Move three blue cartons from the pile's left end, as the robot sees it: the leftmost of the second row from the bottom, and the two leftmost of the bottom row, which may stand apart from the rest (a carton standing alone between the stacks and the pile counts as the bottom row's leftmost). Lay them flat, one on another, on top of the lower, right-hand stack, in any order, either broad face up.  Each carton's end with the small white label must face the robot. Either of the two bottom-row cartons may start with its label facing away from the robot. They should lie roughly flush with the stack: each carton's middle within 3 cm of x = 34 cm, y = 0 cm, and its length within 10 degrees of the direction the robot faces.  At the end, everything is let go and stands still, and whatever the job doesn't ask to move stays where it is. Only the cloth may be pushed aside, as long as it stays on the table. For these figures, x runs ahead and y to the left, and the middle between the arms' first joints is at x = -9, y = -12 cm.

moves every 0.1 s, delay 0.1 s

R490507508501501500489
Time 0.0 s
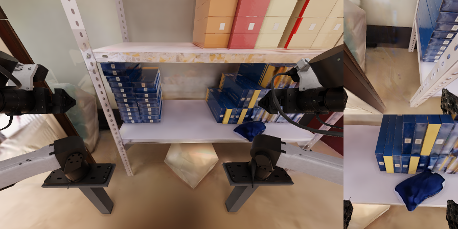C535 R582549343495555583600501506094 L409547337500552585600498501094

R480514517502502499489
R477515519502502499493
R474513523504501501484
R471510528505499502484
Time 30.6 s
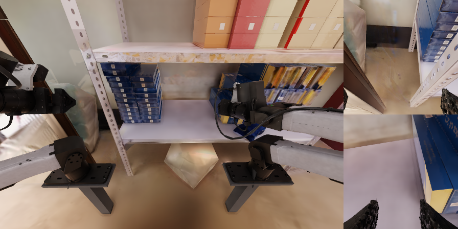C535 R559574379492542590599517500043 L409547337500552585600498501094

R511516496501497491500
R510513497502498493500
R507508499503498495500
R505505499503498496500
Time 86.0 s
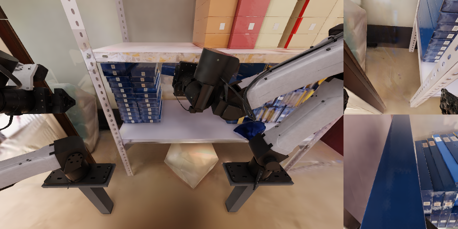C535 R503526363472490595483598506020 L409547337499552585600498502092

R499505500500500496490
R501503500
R502502500
R502501500
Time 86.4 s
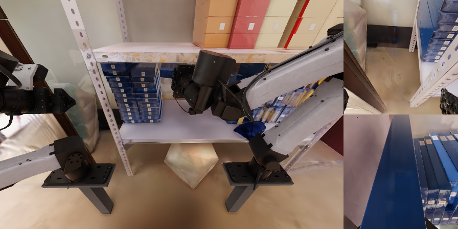C535 R502528363470491595487599506020 L409547337499552585600498502092

R503501500
R502501500
R503501500
R503501501
R503501501
R503501501
R503501501
R503501501
R502501501
R491497499500500501490
R480492498500498501490
R465491499
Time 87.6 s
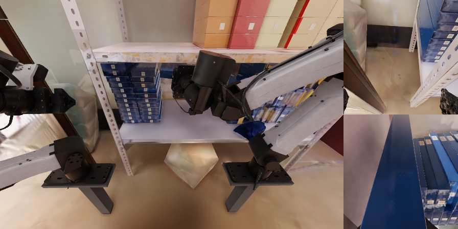C535 R502528363470491595489599506020 L409547337499552585600498502092

R455486500500497502490
R462486500500497503490
R463488501500498504490
R460490502500498504490
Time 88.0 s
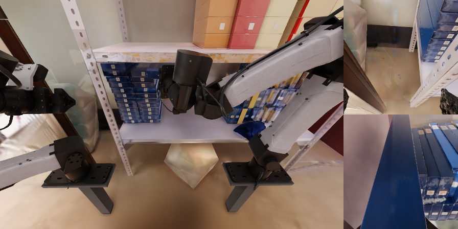C535 R491528363469492595491599505020 L409547337499552585600498502092

R460490502500498504490
R459491503500498504490
R458490503500498504490
R462489503500498504490
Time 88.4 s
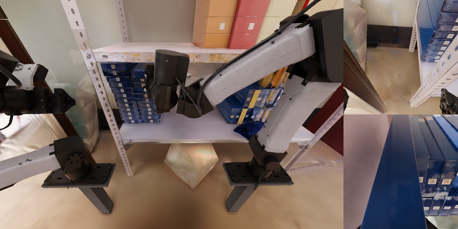C535 R479528365469492595492600505020 L409547337499552585600498502092

R471493504500498499490
R481497505500498493490
R485503508500498491490
R485509510499498489490
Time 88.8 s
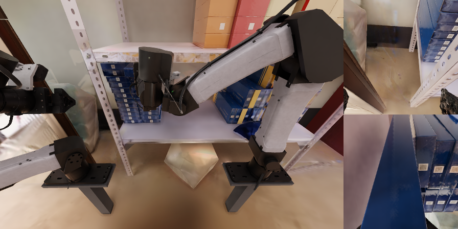C535 R472527365469493595492600505020 L409547337499552585600498502092

R486516513498498491490
R488519516497498494490
R490513512498498497490
R491512509498498496490
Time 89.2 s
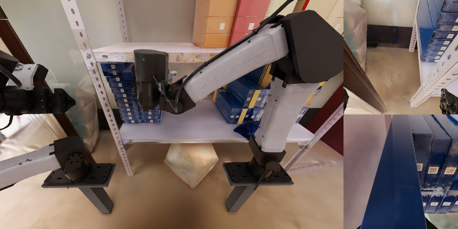C535 R470530368468495595498600504020 L409547337499552585600498502092

R492512507498499496530
R492511506498499496530
R492511506498499496525
R492512505498499495500
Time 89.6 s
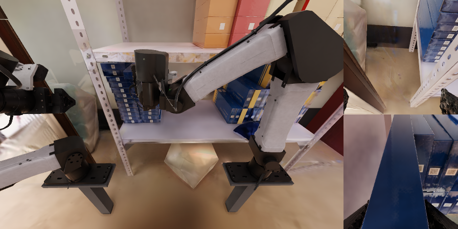C535 R470530368468495595497600504049 L409547337499552585600498502092

R494512504498499495500
R496509502499499496500
R498505501
R500501486500498500500
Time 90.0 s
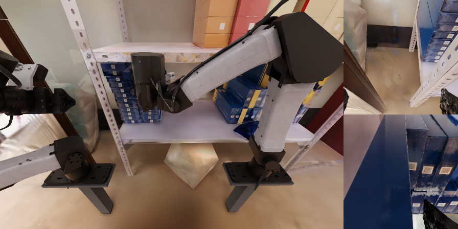C535 R468533369467498594501600503049 L409547337499552585600498502092

R502498475500496500500
R503498468499496500500
R505498470499496500500
R510497474501497501500
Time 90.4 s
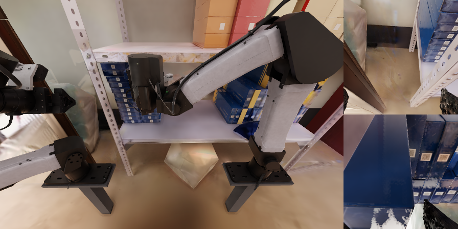C535 R465533364462498592501600502049 L409547337499552585600498502092

R514496480503499502500
R515495481504499502500
R514493481505499503500
R514491485504500503500
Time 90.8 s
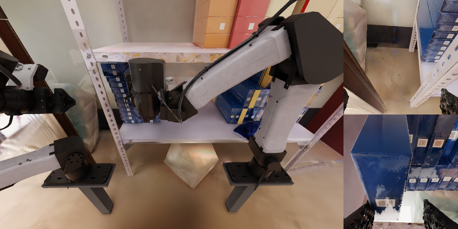C535 R465534358457497590501600504049 L409547337499552585600498502092

R514488488508499506500
R515487490513499508500
R514487490516497510500
R511488489518496511500
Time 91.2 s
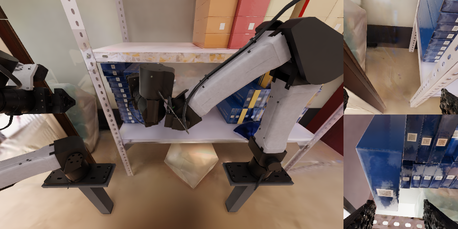C535 R467533356456490589498599511049 L409547337499552585600498502092

R508489487514496508467
R508488487510497507467
R508487489506498505482
R506492490504498503500
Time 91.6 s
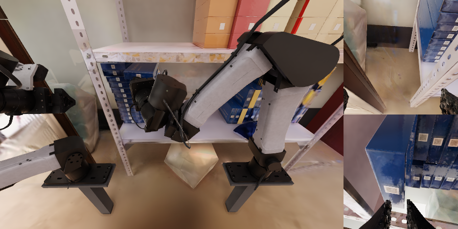C535 R468532354456477587491597521017 L409547337499552585600498502092

R504498491503498501500
R503500492503498500500
R503501492502498499500
R502503492502498498500
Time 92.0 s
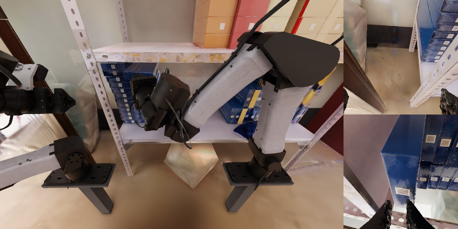C535 R469530354456474586488597522017 L409547337499552585600498502092

R502503493502498498500
R502501496
R501499499
R501498500
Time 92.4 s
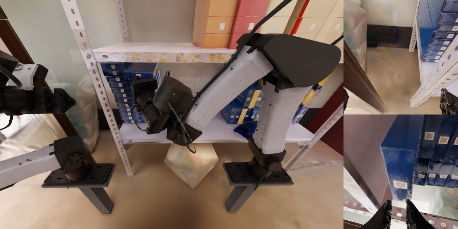C535 R469531352454474585489597524017 L409547337499552585600498502092

hold
hold
hold
R504499508
R508499516
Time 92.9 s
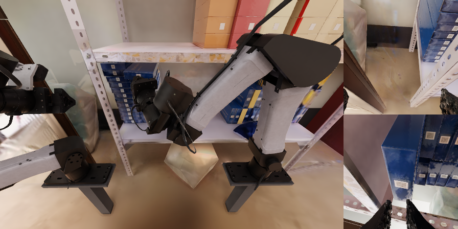C535 R469531352454474585489596524017 L409547337499552585600498502092

R507499526
R505496534
R501493537499500503500
R498493536499499503500
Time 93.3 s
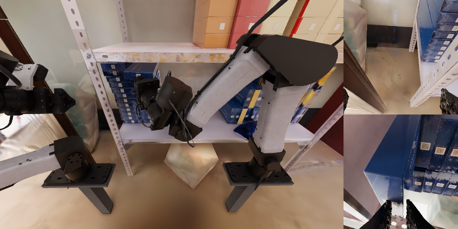C535 R471532358454473584491596525017 L409547337499552585600498502092

R497493539498500503500
R496492541498500503500
R495493542498500503500
R494494542498500502500
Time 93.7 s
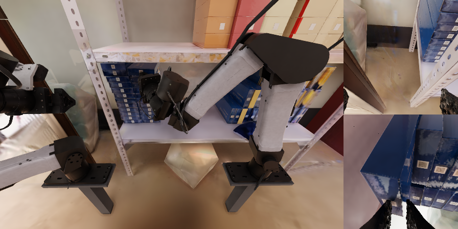C535 R471532369453473584491596525017 L409547337499552585600498502092

R492497541
R491499542
R493500530
R495500519
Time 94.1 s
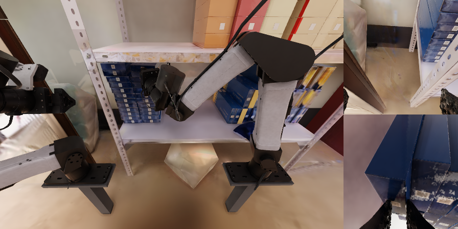C535 R469531380454473584490596525017 L409547337499552585600498502092

R496500510498500502500
R497499508
R501506496498501502500
R506513482
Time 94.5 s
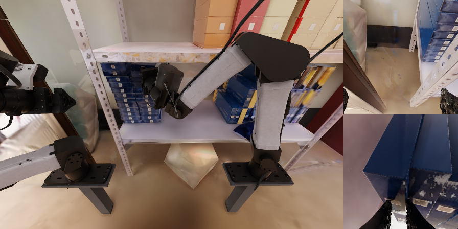C535 R468531382452474584490596524017 L409547337500552585600498502092

R508514479
R516521472499502501519
R522520471499503502519
R526518474499504503511
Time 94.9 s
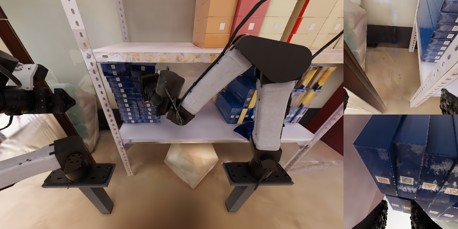C535 R468537376449476583491597523030 L409547337500552585600498502092

R529511473497502502520
R531505472494499501520
R528497479495500501511
R526492480493498501520
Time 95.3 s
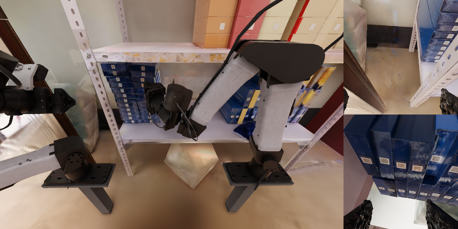C535 R474544367445481582494598519055 L409547337500552585600498502092

R523498482491498499519
R523508481490497495510
R517508486492499496500
R515510489493499496520
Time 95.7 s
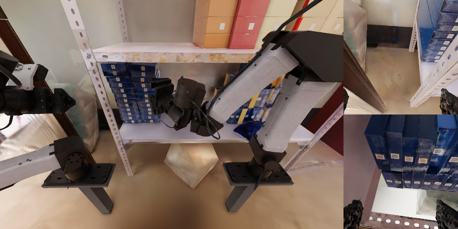C535 R479542361441486579493599512074 L409547337500552585600498502092

R514512490493499495520
R515509490494499496511
R514504490495499498500
R513505491495499498500
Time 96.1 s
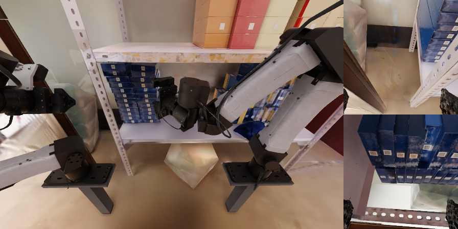C535 R481544358438493578497600507093 L409547337500552585600498502092

R513507491495499497500
R513506491496499497500
R512505491497499498500
R509504493
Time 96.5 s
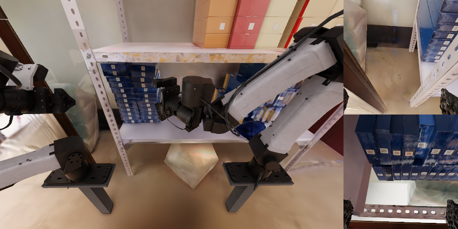C535 R483545356437498577500600502093 L409547337500552585600498502092

R508503495
R507501497
R507500497
R507499497
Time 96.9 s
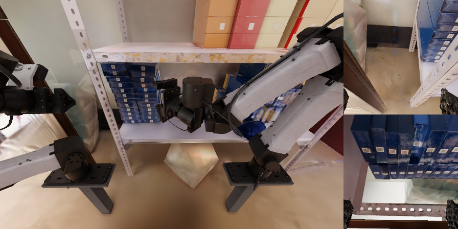C535 R483546356436500577501600502093 L409547337500552585600498502092

R507498497
R506498498
R504498499
R503500500
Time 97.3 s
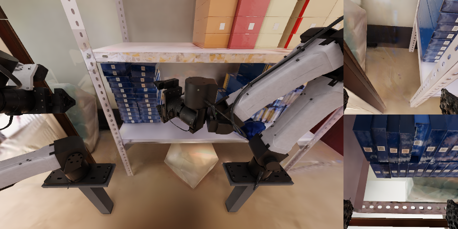C535 R484546355435499576501600501093 L409547337500552585600498502092

R502500501
R502499501
R502499501
R502499501
R501500501
hold
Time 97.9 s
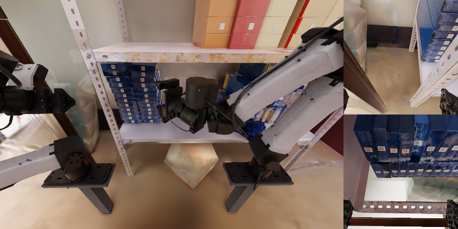C535 R485546354436499576500600501093 L409547337500552585600498502093

hold
hold
hold
hold
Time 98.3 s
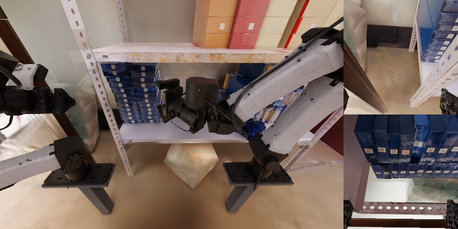C535 R485546355436499577500600501093 L409547337500552585600498502093

hold
hold
hold
hold
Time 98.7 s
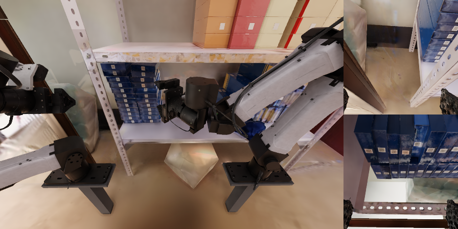C535 R485546355436499577500600501093 L409547337500552585600498502093

hold
hold
hold
hold
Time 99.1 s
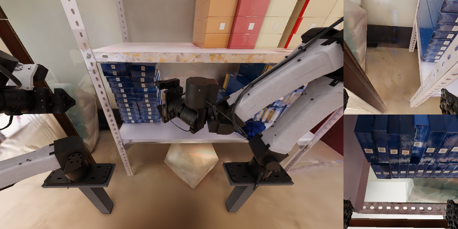C535 R485546355436499577500600501093 L409547337500552585600498502093

hold
hold
hold
hold
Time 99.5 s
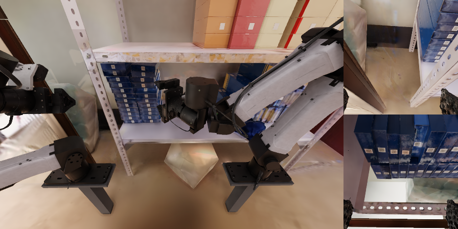C535 R485546355436499577500600501093 L409547337500552585600498502093

done
